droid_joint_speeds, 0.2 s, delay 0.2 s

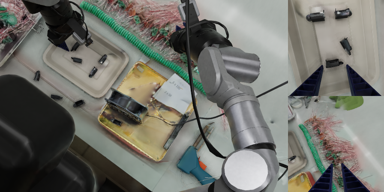R joints -97 -62 97 -87 54 -28 57, 518 -67 219, 35 61 -71, 87 -50 -1, 19. L joints -89 61 -119 -88 -52 -38 -15, 328 210 29, -17 -30 -94, -98 12 13, 49. Camera 156 -201 1197, 14 10 -98, 58 -81 0

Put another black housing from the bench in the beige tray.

[0.00, 0.00, 0.00, 0.00, 0.00, 0.00, 0.00, 0.81, -0.16, -0.40, 0.00, -0.20, -0.99, -0.38, -1.46, 0.51]
